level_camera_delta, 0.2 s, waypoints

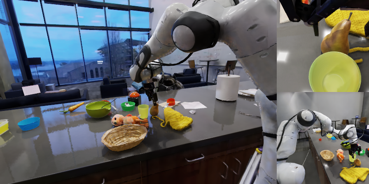R 83 319 887, 17 97 17, 33 11 -94, 80. Camera 424, -1 26 97, 100 6 0

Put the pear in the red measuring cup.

R504533510499503503500
